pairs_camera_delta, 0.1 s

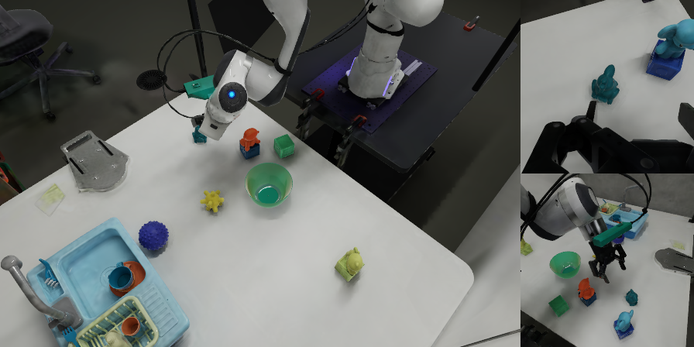R -157 -181 1127, -28 -1 96, 91 -34 26, 88. Camera 989, 0 -56 -83

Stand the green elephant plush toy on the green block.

position x=-36 y=+12 z=+30 rotation rx=-5.4 ry=+4.1 rz=+0.0 grip=-1
